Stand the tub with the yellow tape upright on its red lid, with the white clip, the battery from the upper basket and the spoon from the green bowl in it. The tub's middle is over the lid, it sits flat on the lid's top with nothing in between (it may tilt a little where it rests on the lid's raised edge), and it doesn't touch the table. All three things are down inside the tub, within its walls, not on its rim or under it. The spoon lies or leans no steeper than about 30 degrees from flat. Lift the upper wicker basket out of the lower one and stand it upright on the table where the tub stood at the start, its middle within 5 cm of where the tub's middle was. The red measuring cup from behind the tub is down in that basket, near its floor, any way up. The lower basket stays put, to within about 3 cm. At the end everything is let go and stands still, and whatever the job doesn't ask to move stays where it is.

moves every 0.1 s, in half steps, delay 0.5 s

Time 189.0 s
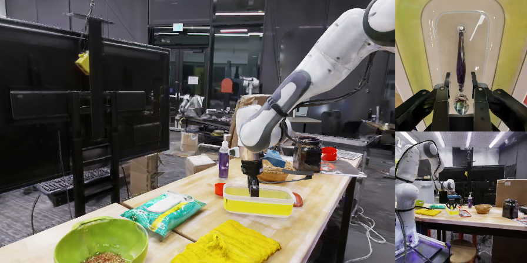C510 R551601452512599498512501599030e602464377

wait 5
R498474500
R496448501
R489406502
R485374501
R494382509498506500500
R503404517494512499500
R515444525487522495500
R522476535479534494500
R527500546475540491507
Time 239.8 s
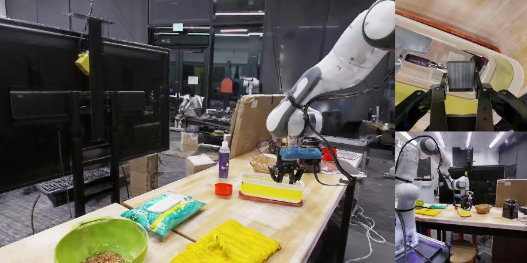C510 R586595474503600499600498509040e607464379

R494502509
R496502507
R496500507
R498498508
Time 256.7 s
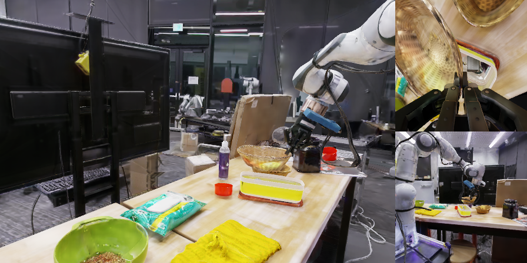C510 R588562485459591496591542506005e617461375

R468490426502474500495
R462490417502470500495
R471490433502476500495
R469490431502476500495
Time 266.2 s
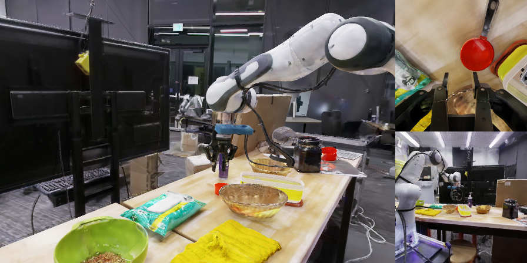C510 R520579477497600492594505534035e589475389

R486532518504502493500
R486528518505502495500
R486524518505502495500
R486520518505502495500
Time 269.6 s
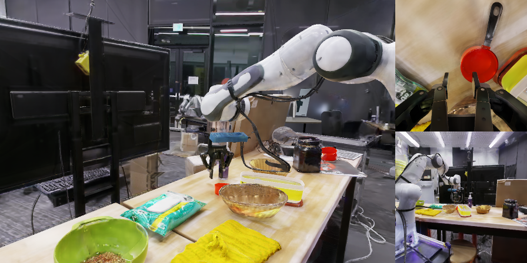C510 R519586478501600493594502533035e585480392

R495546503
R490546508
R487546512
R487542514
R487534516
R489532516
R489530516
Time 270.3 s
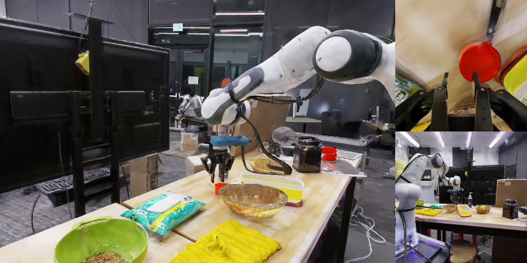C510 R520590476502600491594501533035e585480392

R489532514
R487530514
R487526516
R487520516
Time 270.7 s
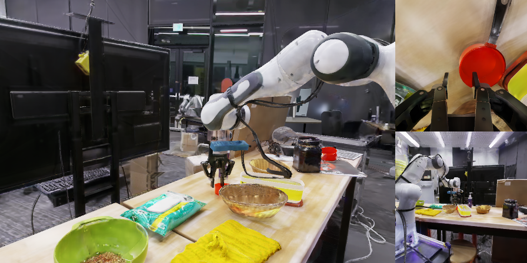C510 R520594476502600491594501533035e584481393

R487516516
R489514516
R489514516504500503465
R489512514504500503465
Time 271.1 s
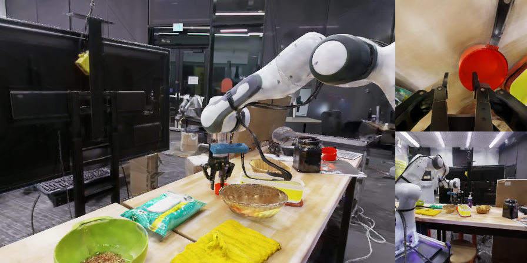C510 R520596476502600491594501533035e584482393

R492510511502498502467
R492504509502498502478
R495500505500498500488
R495498503500500500495
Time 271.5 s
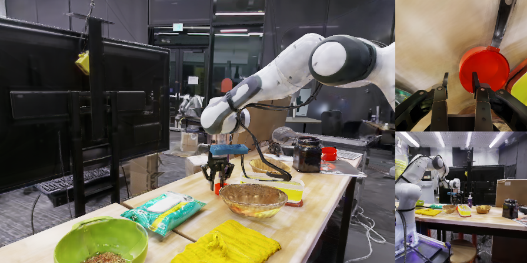C510 R520597476501600492594501533033e584482394

R497498504500500500495
R498498502500500500495
hold
hold
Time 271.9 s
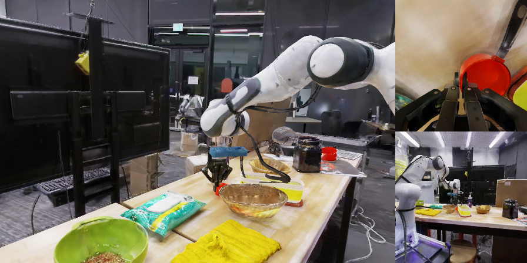C510 R519598477501600493594502533005e583483394

hold
hold
hold
hold
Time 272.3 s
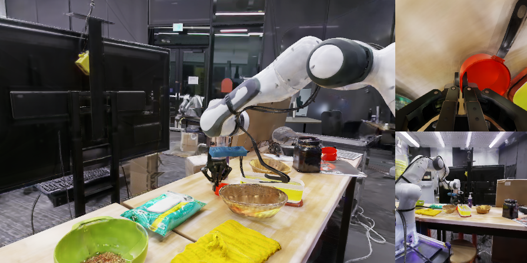C510 R519598478501600493594502533005e583483394

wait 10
R500474498
R500450498
R500412498
R500380498
R503378496
R503390495
R505430495
R505468495
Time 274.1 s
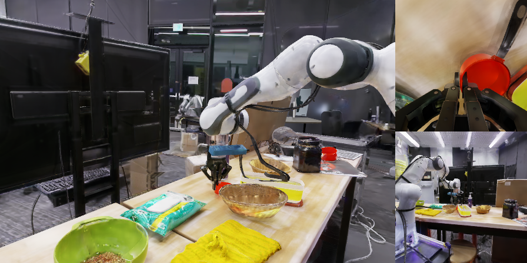C510 R518592478501600493594502533005e584481393

R505492497
R504504499
R504504499
R502504498
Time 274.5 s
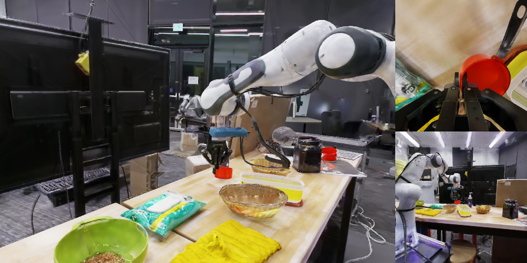C510 R518577478500600493594502534005e586478390

R502504498
R502504498
R502504498
hold
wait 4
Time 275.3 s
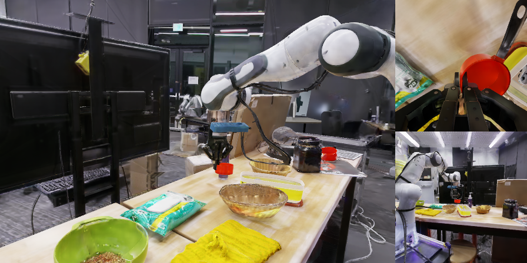C510 R519576478501600493594502534005e587477389

R513498486502486500495
R527496469502474500495
R544494452504460503495
R557488438505450503495
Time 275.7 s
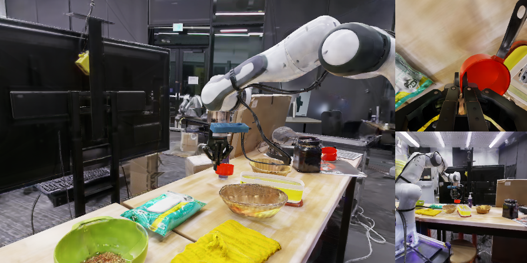C510 R519577477501600492594502533005e587476389

R565482429505444503495
R570480424505442503495
R573480423507442504495
R572482425507440504495
R574484425507440504495
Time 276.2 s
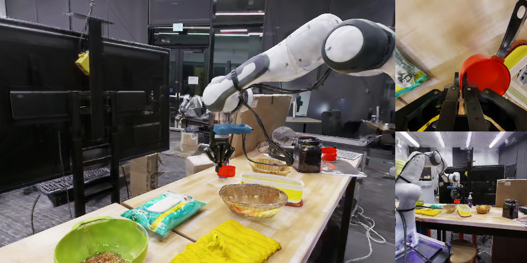C510 R522578473501600492590502544005e589474386

R574484427507440504495
R573484429509440504495
R571484429509440504495
R571484429509440504495
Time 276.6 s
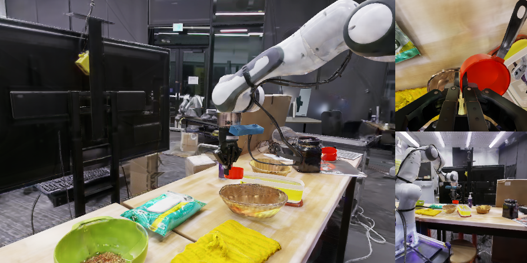C510 R530576463502600493575503566005e595466378

R571484431509440504495
R571482433509440504495
R570482434509440504495
R567492438511442504495
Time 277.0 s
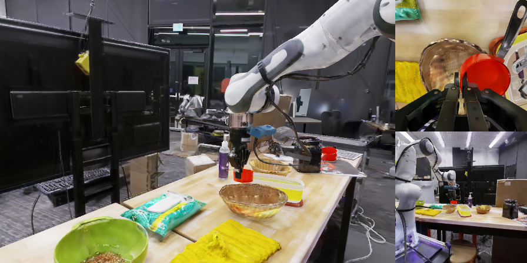C510 R540575451502600494552504585005e603460367

R564502444511444504495
R548532463509460504495
R535552480510474502495
R521554498508484502495
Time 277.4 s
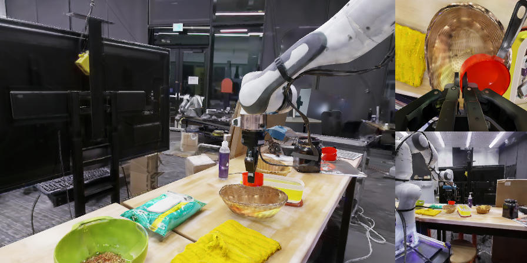C510 R547575442502600495531504595005e610457359

R513554507506488501495
R507546514506490501495
R502542519506492501495
R502536519506492501495
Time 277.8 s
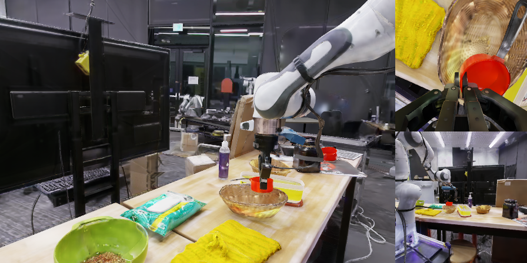C510 R554578434500600497513503599005e614455352

R502528519504492501495
R500524518504492501495
R500520518504492501495
R500518518504492501495
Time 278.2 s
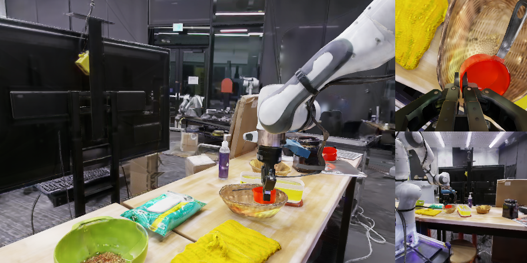C510 R555587432500600498511502599005e613456353

R500518518504492501495
R501518516506492501495
R501512516506492501495
R501506516506492501495
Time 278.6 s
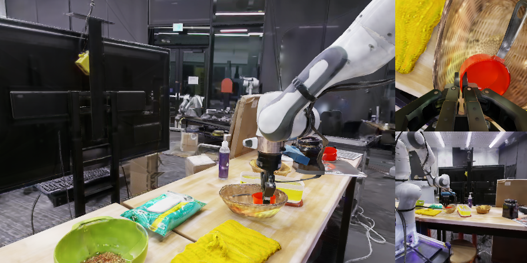C510 R555591433500600498511502599005e611456356

R501502516504492501495
R501498516504492501495
R501498516504492501495
R501498515504494501495
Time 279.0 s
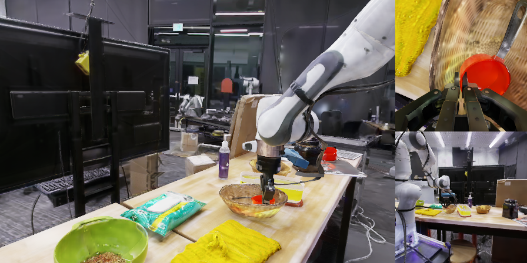C510 R556593433500600498511502599005e610456357

R502500513
R500500508
hold
hold
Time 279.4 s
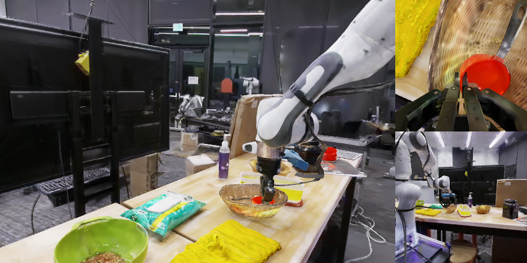C510 R555593433500600498509502600005e610456358

hold
hold
hold
hold
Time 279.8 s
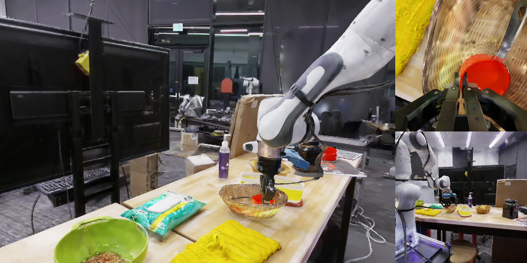C510 R556593435500600500508500600005e610457358

R500498502500502500515
R500500500500502500515
R500500500500500500515
R500500498500500500506
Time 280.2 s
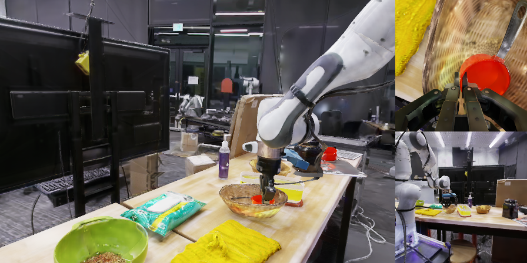C510 R556593435500600500507500600005e610457358

hold
hold
hold
hold
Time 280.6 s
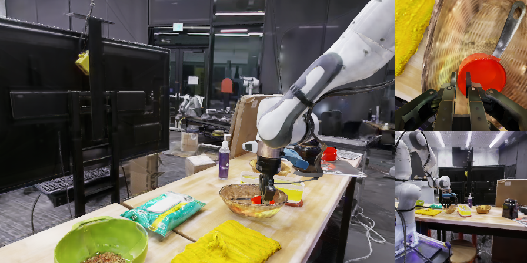C510 R556593435500600500507500600020e610456358

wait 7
R500474498
R500448498
R500402498
R501364496
R504346468498502498517
R506346438498502498517
R509378414498502498540
R506412407500502500539
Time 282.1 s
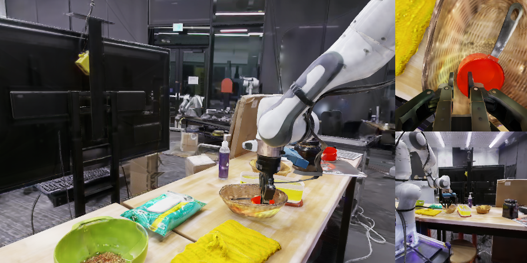C510 R555590435500600500507500600020e612456355

R507442412500502500534
R508464418498502502528
R507476432496502501519
R506480440496502501526
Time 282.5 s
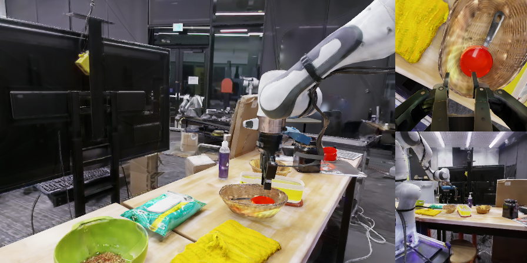C510 R555570432500600500507500600037e619455344

R502484447495504503517
R500486451495504503516
R499486453495504503506
R497486455495504503500
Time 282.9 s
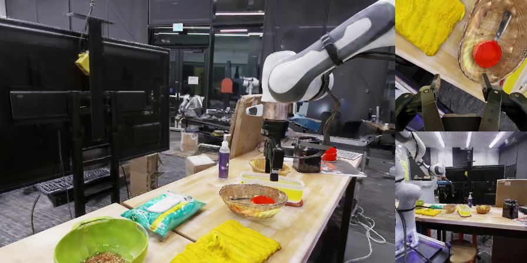C510 R555562423501600502506498600071e625456334

R497486455495502503500
R497486455495502505500
R496488458495502505500
R497490465493504505500
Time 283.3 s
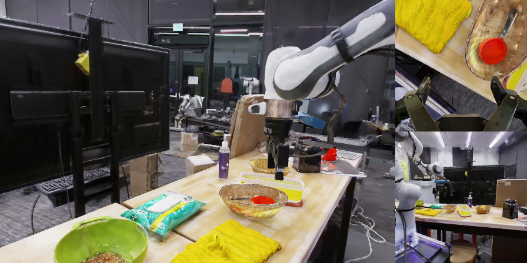C510 R556561419502600502506498600088e628457330

R498492469493504503500
R497494473493504503500
R495496475493504503500
R495496475495502503500
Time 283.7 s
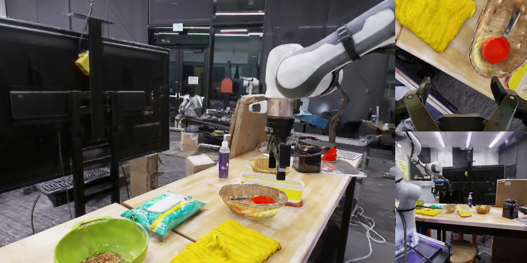C510 R556560416502600503506497600088e629457328

R496496479
R499496485
R502496492
R501498496
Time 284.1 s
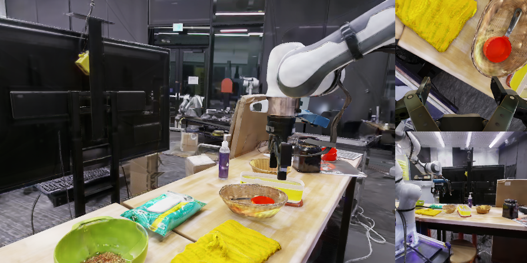C510 R556559415502600502507498600088e630457327

hold
hold
hold
hold
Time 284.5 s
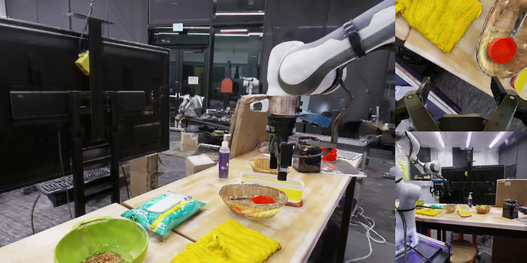C510 R556559412501600500507500600088e631458326

hold
hold
hold
hold
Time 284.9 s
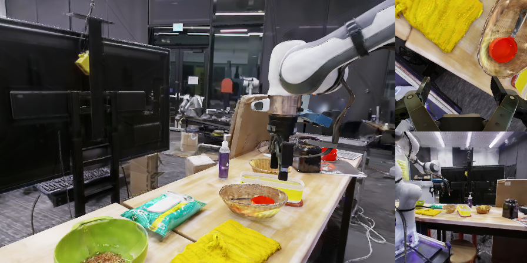C510 R556558412500600500507500600088e632458326

hold
hold
hold
hold
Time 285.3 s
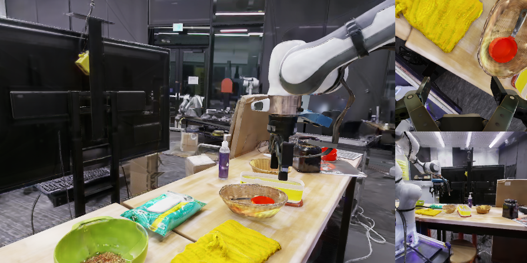C510 R556558412500600500507500600088e632458326

hold
hold
hold
hold
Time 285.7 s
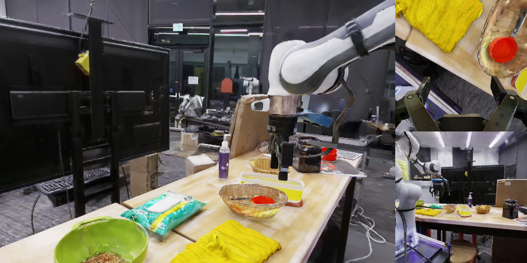C510 R556558412500600500507500600088e632458326

hold
hold
R499498504
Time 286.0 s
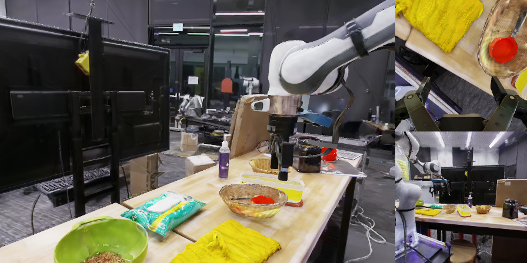C510 R556559412500600500507500600088e632458326

R499498504
R499498504
done
